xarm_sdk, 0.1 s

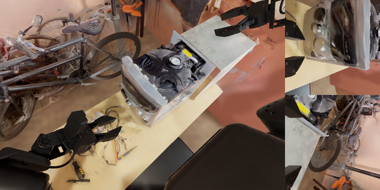R 390 -534 381, 71 32 -62, 40 -91 -1, 100. L 337 62 259, -1 -72 -70, -100 3 -1, 36. Camera 172 54 816, 33 -26 -91, -62 -78 0
right.set_servo_cartesian([390.4, -534.0, 381.5, -179.4, -51.5, 23.4])
right.set_gripper_position(787)
left.set_servo_cartesian([337.3, 62.2, 259.4, -178.9, -45.7, -92.5])
left.set_gripper_position(287)

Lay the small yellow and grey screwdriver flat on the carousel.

right.set_servo_cartesian([392.1, -535.3, 385.1, -179.9, -52.0, 23.8])
right.set_gripper_position(789)
left.set_servo_cartesian([309.6, 90.4, 206.3, -179.9, -43.6, -92.7])
left.set_gripper_position(334)
